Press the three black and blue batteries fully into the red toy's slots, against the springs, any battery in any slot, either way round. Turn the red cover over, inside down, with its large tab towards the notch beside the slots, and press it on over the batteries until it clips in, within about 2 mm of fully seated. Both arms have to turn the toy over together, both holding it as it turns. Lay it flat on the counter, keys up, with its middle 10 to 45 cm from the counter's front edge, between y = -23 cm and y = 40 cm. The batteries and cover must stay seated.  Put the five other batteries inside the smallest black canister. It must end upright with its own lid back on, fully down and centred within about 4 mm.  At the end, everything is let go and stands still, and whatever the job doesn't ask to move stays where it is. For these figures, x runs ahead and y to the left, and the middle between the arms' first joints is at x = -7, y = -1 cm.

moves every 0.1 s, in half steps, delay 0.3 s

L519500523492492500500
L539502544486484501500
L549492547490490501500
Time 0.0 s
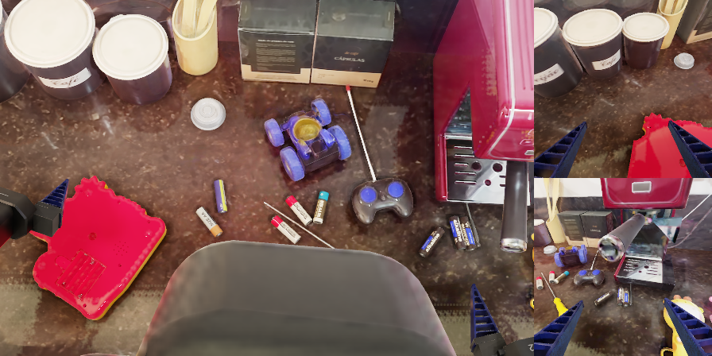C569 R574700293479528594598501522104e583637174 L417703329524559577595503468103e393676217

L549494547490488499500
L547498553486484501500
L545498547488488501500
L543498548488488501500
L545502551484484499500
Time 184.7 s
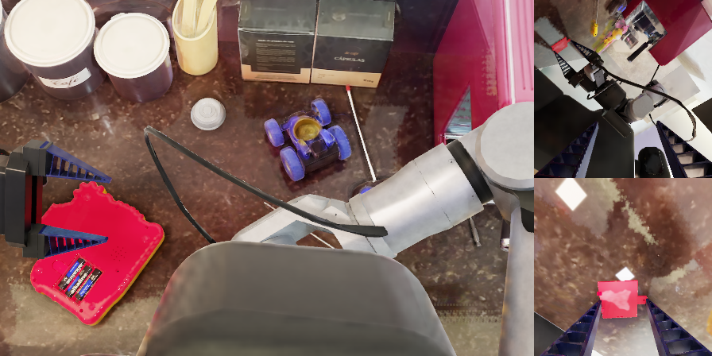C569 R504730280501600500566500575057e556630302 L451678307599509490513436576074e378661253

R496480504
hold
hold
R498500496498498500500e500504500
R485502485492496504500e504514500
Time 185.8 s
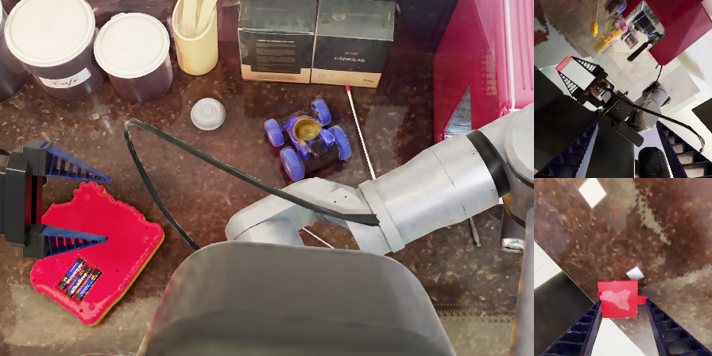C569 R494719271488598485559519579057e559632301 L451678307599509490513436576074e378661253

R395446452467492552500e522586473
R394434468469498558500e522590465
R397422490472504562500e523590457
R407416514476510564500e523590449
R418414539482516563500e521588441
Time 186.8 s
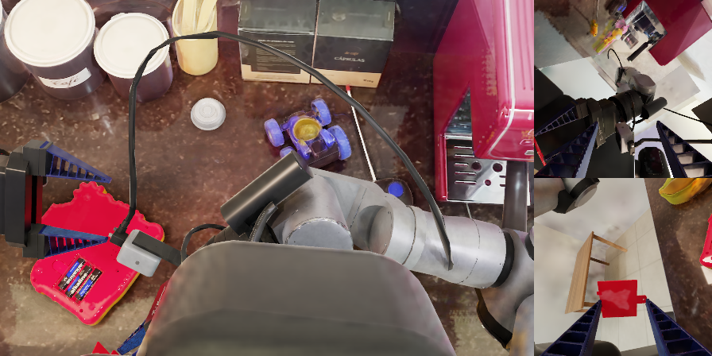C569 R450686268414530459499579561053e570673280 L451678307599509490513436576074e378661253

R527486611500540530504e510542429
R500500500500500500504
R500500500500500500504
R505494512504504506504
R507506522498508502504
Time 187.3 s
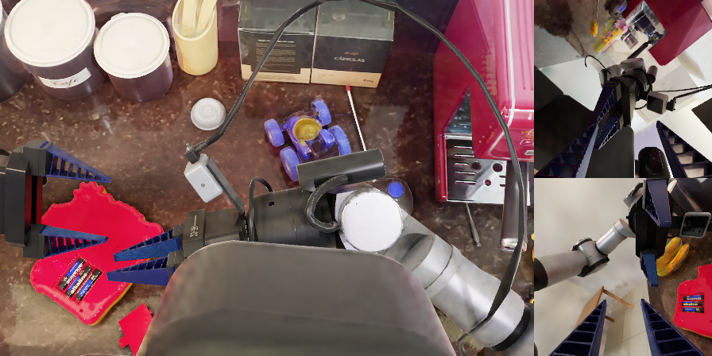C569 R451679289402505483494579561043e573684265 L451678307599509490513436576074e378661253

R500500502500500500504
R500500502500500500504
R500500502500500500504
R500500500500500500504
R500500500500500500504
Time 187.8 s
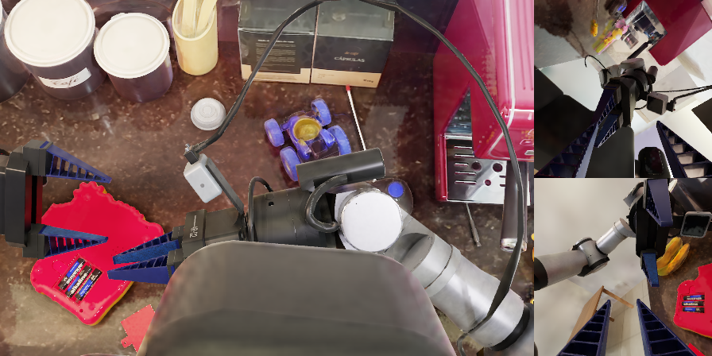C569 R451679291401503485493578563033e573684265 L451678307599509490513436576074e378661253

R500500500500500500504
R500500500500500500504
R500500500500500500504
R500500500500500500504
R500500500500500500504
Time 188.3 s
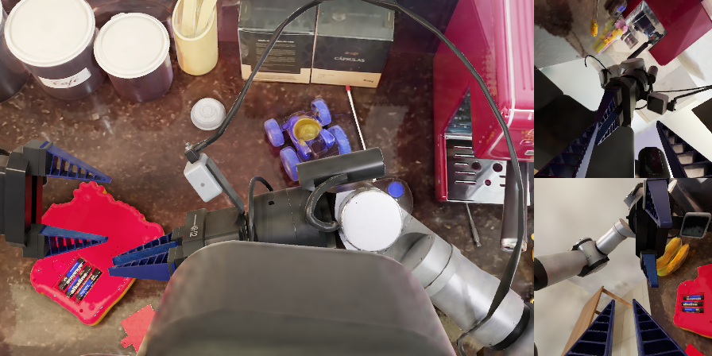C569 R452679291401503485493577563022e573684265 L451678307599509490513436576074e378661253

R500500500500500500504
R500500500500500500504
R500500500500500500504
R500500500500500500504
R500500500500500500504
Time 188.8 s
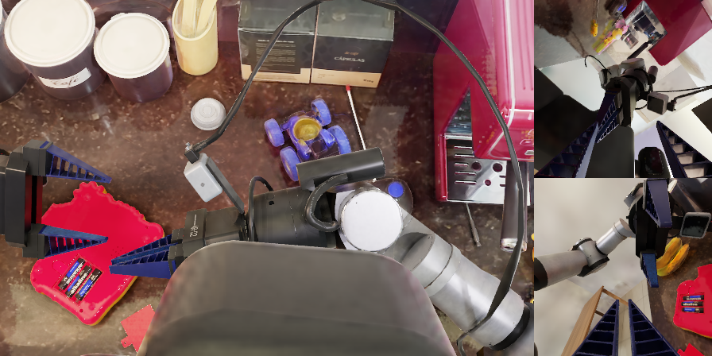C569 R452679291401503485493577563011e573684265 L451678307599509490513436576074e378661253

R500500500500500500504
R500500500500500500504
R500500500500500500504
R500500500500500500504
hold
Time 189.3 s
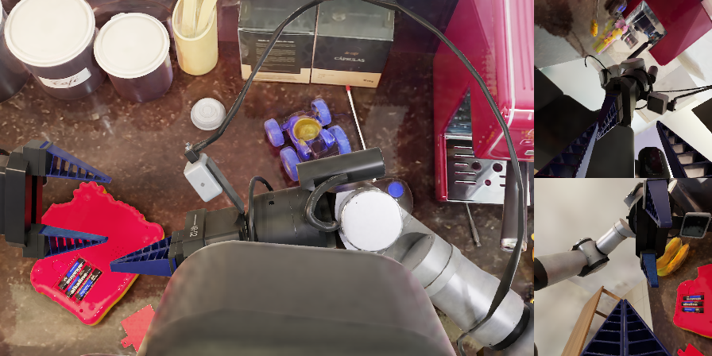C569 R452678291401503485493577563001e573684265 L451678307599509490513436576074e378661253

hold
R500502500498502500500e500502498
R502508504496504498500e504502496
R505518510496506494500e506500494
R507528516493510490500e510500491
R509532519489514489500e511500487
R513538521487516487500e515500485
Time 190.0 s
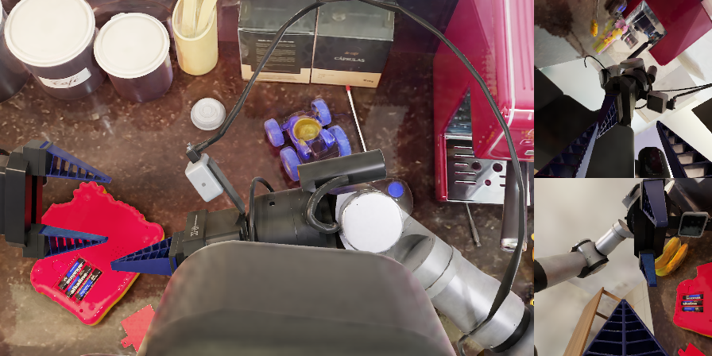C569 R452680291401505487496579561000e574684264 L451678307599509490513436576074e378661253

R518542525485518485500e517500483
R520546527485522485500e519500481
R524546531485524487500e521500479
R528546530483526487500e521500477
R532544532481528487500e523498475
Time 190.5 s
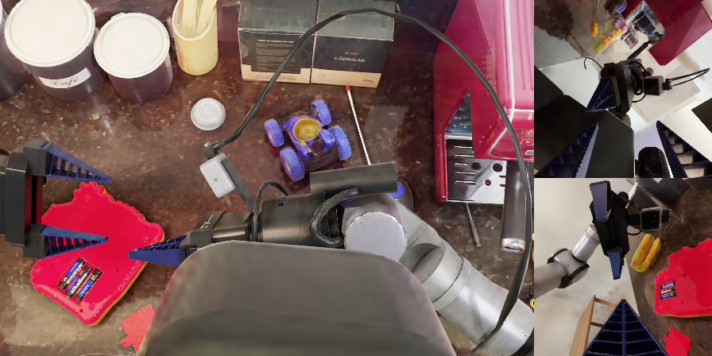C569 R455690298401517502515585550000e577684260 L451678307599509490513436576074e378661253

R534538530483528491500e523498475
R538534532484530493500e524496473
R540532530484532495500e524496471
R540524528486530497500e524494471
R539518522486528501500e524494473
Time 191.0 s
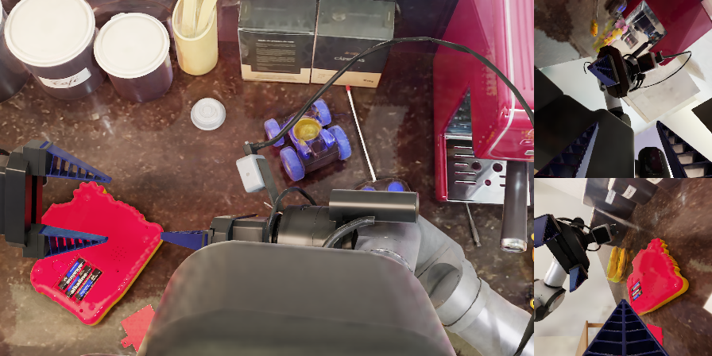C569 R464701307407528523535589529000e583684254 L451678307599509490513436576074e378661253

R539512522486528503500e524492471
R539508516488526505500e522492471
R535500512490524507500e522490471
R532498506490522509500e520490473
R528492502491520511500e520490473
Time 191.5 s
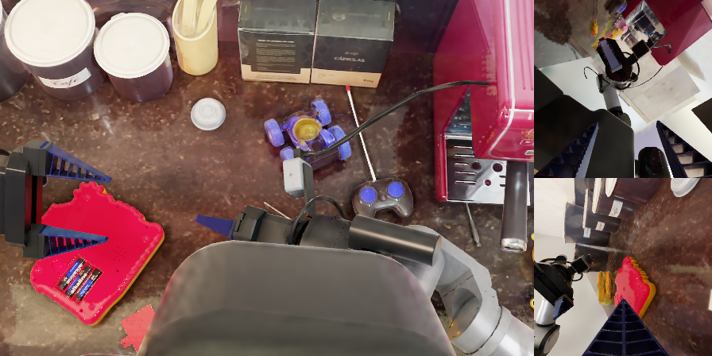C569 R474705315416532544539592507000e588682247 L451678307599509490513436576074e378661253

R526490500493518510500e519488475
R522486497495514512500e519488477
R520484493495512512500e517488477
R517484491495510510500e515490479
R511484487495506510500e513490481
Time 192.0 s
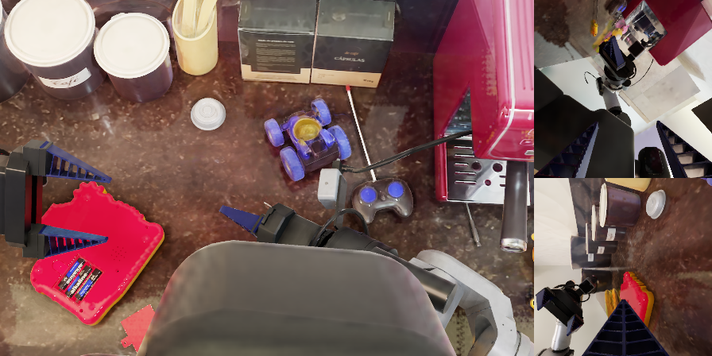C569 R482703316422528556530595493000e593680241 L451678307599509490513436576074e378661253

R509486489497506510500e511490483
R508486492496504508500e509492487
R505490488496502506500e507494490
R504490492498502506500e506494492
R502496494e504496496
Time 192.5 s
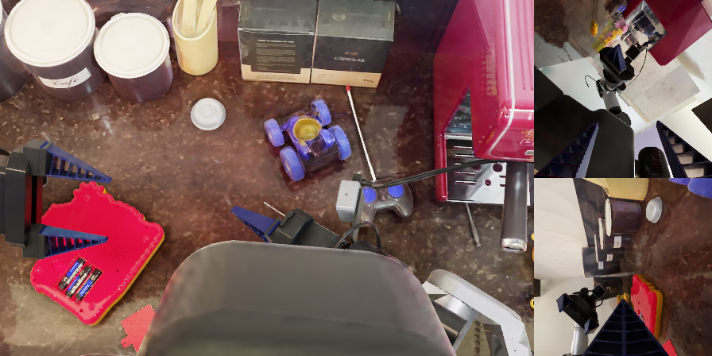C569 R485700314424524560521597487000e596678237 L451678307599509490513436576074e378661253

R500498496e502498498
hold
hold
hold
hold
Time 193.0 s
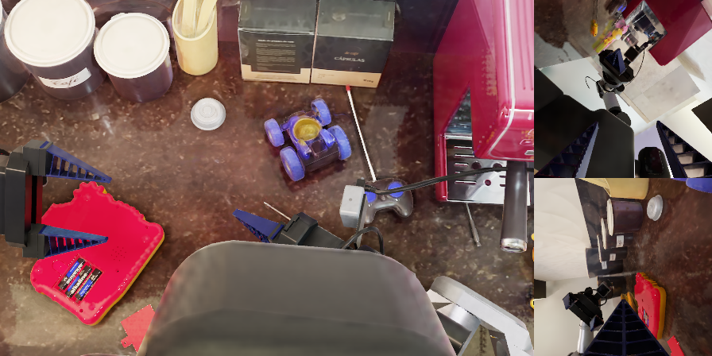C569 R486699314424523561518597486000e597677235 L451678307599509490513436576074e378661253

L500500500498502500500e500500502
L504502496496502502500e500500504
L508504492494504504500e500500504
L513508487490508505500e502500506
L517510483486510507500e503502510
L519514479485512511500e503502510
L522514473483512513500e503502510
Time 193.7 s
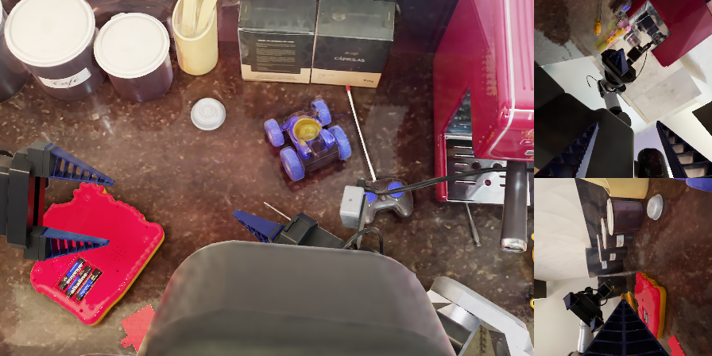C569 R486698313424523561518597486000e597677235 L452679306599510487516440578074e378661254

L524516471481514513500e503502512
L526520466479516515500e505502516
L526522464477516519500e505502516
L526522460477516521500e505500516
L524524459477516523500e505500518
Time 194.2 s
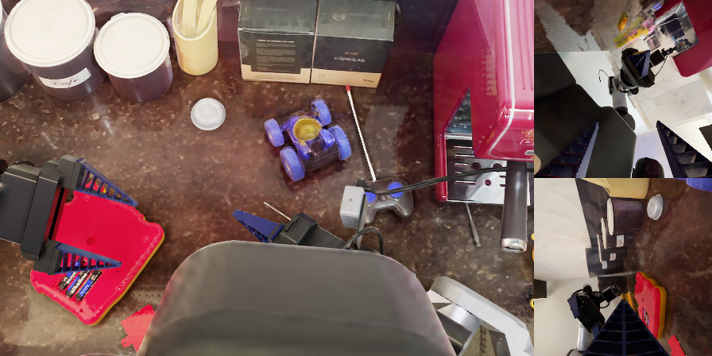C569 R486698313424523561518597486000e597677235 L458684299595519474532458585074e379661257

L521528457476516527500e507500520
L519528457476516531500e507500522
L517528455476516533500e509500523
L513530455478514533500e509500523
L511532455480512537500e509500521
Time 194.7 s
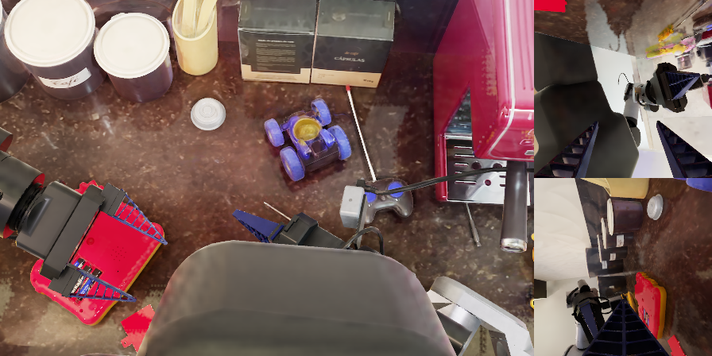C569 R486698313424523561518597486000e597677235 L463692289584533457549488586074e380661261

L507534457480512541500e509498523
L503532458482510541500e512498525
L500534460485508543500e509498523
L496534464489506545500e512496525
L494532468493504545500e512496525
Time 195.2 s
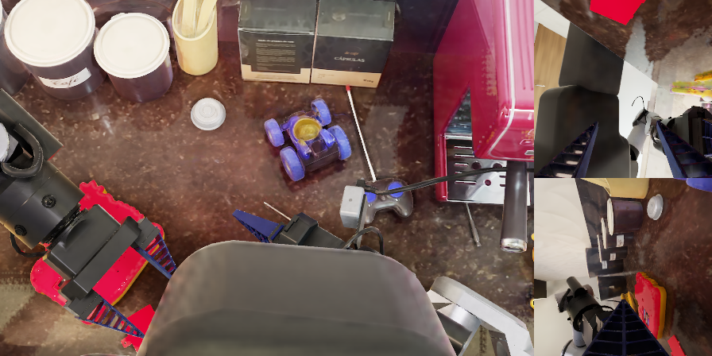C569 R486698313424523561518597486000e597677235 L465701278564550442554524581074e383661267

L490532473495502546500e512494525
L489532477497500546500e512494525
L485530481501498546500e512494525
L483528485503494544500e511492521
L483526489506492542500e511492521
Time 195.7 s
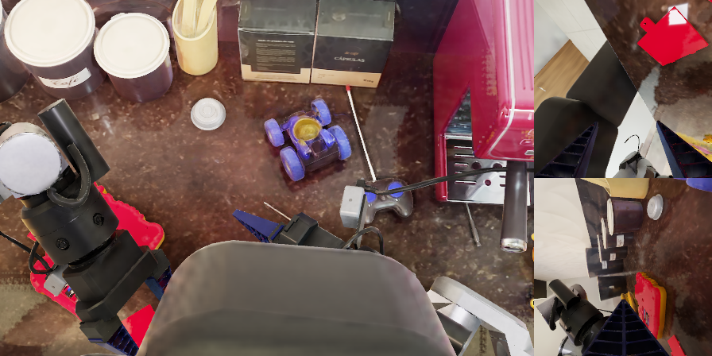C569 R486698313424523561518597486000e597677235 L463710271539567437537551577074e385660273

L484526493510492541500e511492523
L484522497512490539500e513492523
L482520501514488537500e511490521
L482518505516486533500e511490521
L484516507516486531500e511490521
